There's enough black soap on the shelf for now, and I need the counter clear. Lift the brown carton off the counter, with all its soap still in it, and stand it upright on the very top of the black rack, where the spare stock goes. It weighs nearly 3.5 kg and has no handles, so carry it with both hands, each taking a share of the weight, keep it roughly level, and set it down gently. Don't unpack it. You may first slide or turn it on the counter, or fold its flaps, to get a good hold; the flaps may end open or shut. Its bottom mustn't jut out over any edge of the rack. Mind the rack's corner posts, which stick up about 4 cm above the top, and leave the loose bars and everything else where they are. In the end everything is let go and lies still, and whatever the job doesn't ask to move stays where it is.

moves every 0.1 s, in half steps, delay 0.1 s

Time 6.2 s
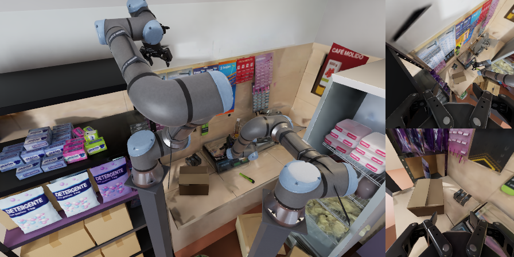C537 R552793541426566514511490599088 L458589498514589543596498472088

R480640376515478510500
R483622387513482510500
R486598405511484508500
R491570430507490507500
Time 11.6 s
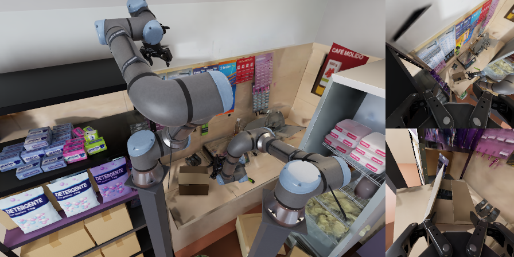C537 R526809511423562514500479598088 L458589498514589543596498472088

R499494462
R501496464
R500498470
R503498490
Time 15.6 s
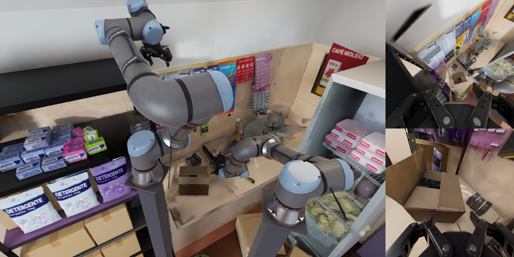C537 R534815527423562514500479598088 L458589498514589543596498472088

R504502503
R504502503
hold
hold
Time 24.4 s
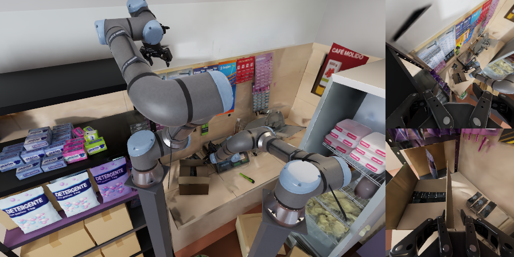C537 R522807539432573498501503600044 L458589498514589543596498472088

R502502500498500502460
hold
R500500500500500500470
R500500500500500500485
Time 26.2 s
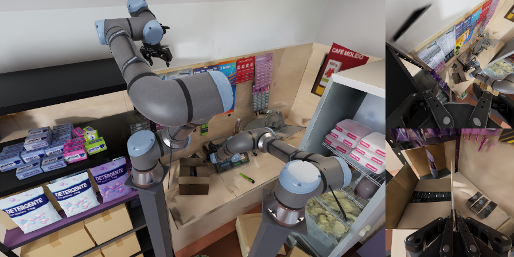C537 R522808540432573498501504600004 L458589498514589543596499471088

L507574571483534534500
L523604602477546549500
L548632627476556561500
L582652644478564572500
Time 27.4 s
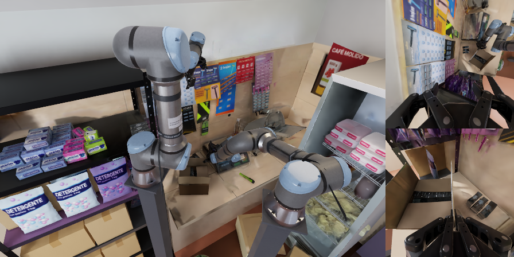C537 R522808540432573498501504600004 L489632532471589534545544423088

L557536512504516517500
L529518506501508508500
L516508504
L508504501
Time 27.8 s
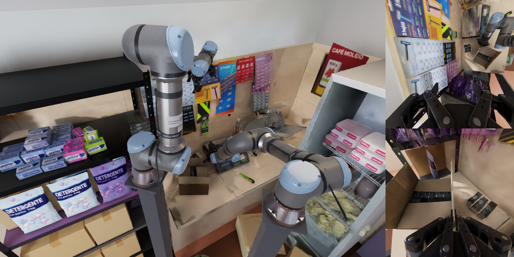C537 R522808540432573498501504600004 L496636534467587537537548421088

L504502501
hold
hold
hold
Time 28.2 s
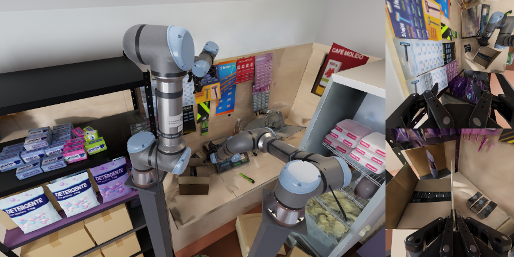C537 R522808540432573498501503600004 L496636534467587537537548420088

hold
L501508504
L505532511500502502500
L511572522497502504500
L520622529495504505500
L526676534493506509500
L530726530490508511500
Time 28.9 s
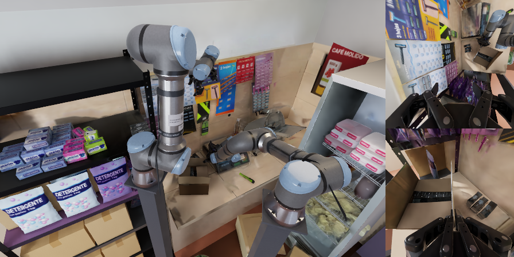C537 R522808540432573498501503600004 L498646537466587536535548419088

L530774520488508513500
L521722511490506511500
L517750494488508513500
L510776471488508515500
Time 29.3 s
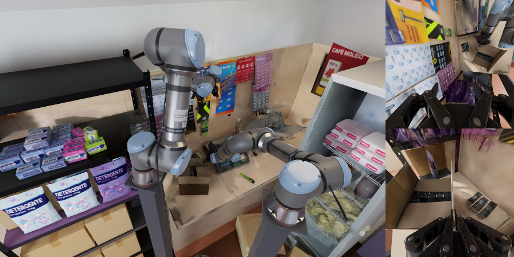C537 R522808540432573498501503600004 L501672540463586534531546417088

L506724471490508511500
L497758447488508513500
L484780419488510515500
L485726427490508513500
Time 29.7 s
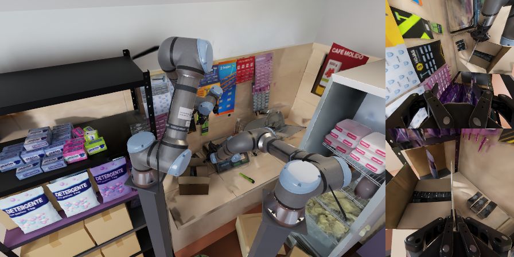C537 R522808540432573498501503600004 L502702536460586532526544414088

L473748400488510515500
L458756373488510517500
L464704392490508513500
L449714366488510513500
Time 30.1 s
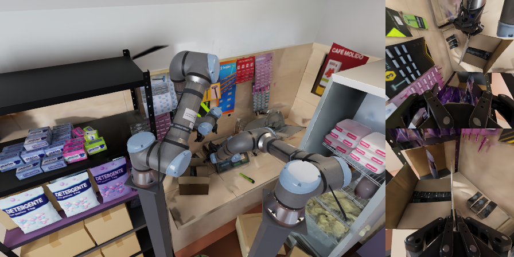C537 R522808540432573498501503600004 L500732526456585529520541411088

L438710346488510515500
L448662374490508511500
L438662357490508513500
L431650350490508513500
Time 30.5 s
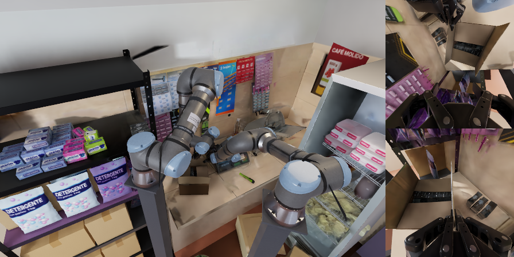C537 R522808540432573498501503600004 L494756510452583527514538409088

L424644341490508513500
L424628345490508511500
L431602364493508509500
L447572396495506507500
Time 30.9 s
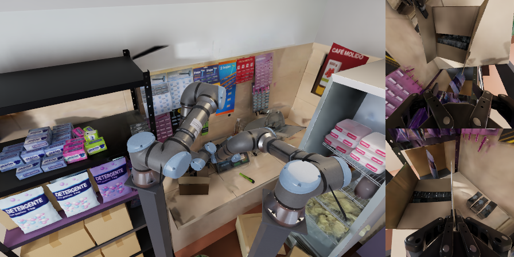C537 R522808540432573498501503600004 L485774492449582526509535407088

L465544431495504505500
L479524459
L489512478
L493506489
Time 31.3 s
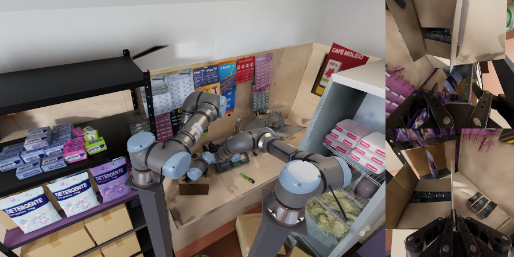C537 R522808540432573498501503600004 L480781482447581525507533406088

L497502494
hold
hold
hold
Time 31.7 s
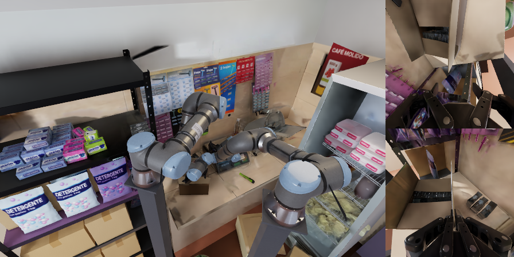C537 R522808540432573498501503600004 L480781481447581525506533406088

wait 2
L501510506502500500500
L501522510504502501500
L500534512506504501500
L498536512506504501500
L498540512506504501500
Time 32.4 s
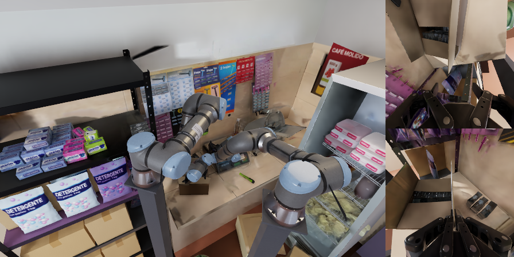C537 R522808540432573498501503600004 L480783482447581526506534406088

L496542512506504501500
L496546514506504499500
L496542512504504499500
L496544514504504499500
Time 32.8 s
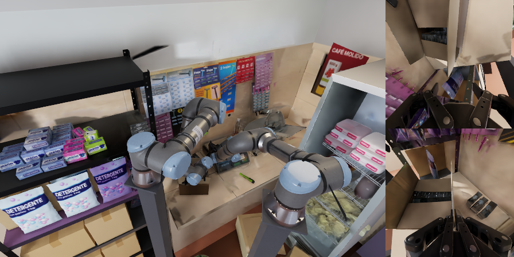C537 R522808540432573498501503600004 L480788483447580529504536407088

L496544514504504501500
L494544513504504501500
L494542511504504501500
L494540511504504501481
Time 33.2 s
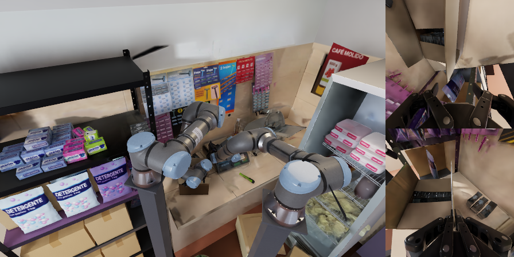C537 R522808540432573498501503600004 L479793484448580531502538407088

L493538509504502501481
L493536509504502501481
L493532509
L495530509502502500495
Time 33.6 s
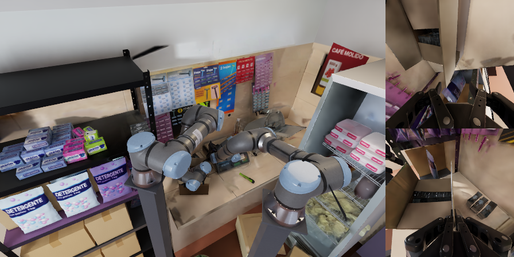C537 R522808540432573498501503600004 L478798486448579533501539408069

L495526507
L495524507502502500487
L495522505502502500487
L495520505502500500487
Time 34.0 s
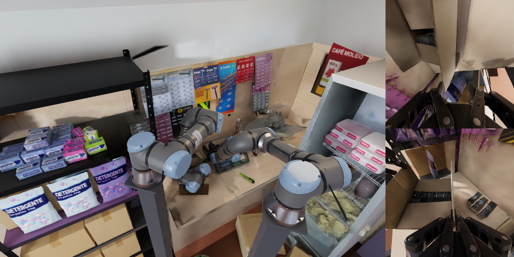C537 R522808540432573498501503600004 L478801487448579534500540408069

L495518505
L496516503
L496516503
L496514503500500500490
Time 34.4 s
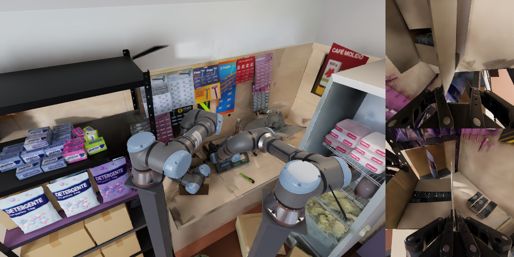C537 R522808540432573498501503600004 L477803487448578535500540408056

L496512503500500500490
L496512503500500500490
L496510503
L498510502
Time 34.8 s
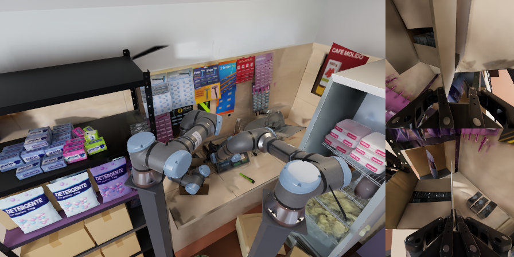C537 R522808540432573498501503600004 L477805487448578535500540408047

L498510502
L498510502
L498508502
L498508502500500500494
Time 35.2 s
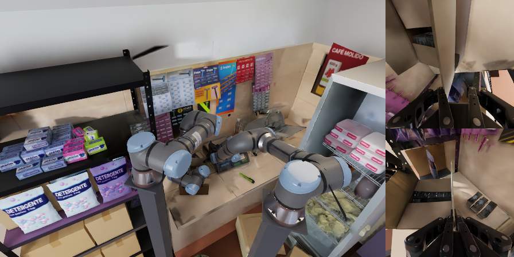C537 R522808540432573498501503600004 L477806487448578535500540408046

L498508502500500500494
L498508502500500500494
L496508501
L496508503
